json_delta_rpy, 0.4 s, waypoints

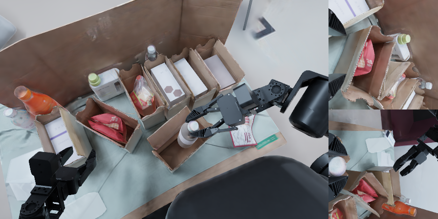R 263 -94 350, 14 85 -50, 99 -15 3, 34. L 355 239 271, 63 -39 -67, -53 -85 -1, 64. Camera 156 47 921, 31 -15 -94, -43 -90 0

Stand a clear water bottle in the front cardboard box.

{"right": {"position": {"x": -3.6, "y": 0.0, "z": -69.8}, "rotation": {"roll": 0.0, "pitch": 1.6, "yaw": 0.0}, "grip": 0.00}, "left": {"position": {"x": -2.8, "y": -59.2, "z": -12.2}, "rotation": {"roll": 2.0, "pitch": 3.0, "yaw": -9.5}, "grip": 0.53}}
